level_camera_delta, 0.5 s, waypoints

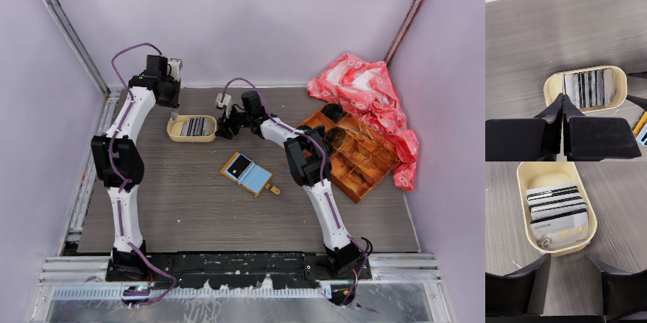R -106 924 668, -89 40 24, 26 1 96, 50. L -256 827 706, 13 79 60, 98 -1 -20, 1. Camera 966, -1 87 49, 100 2 0

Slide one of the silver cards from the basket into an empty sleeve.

R557478472499507500473 L519506487496502496499
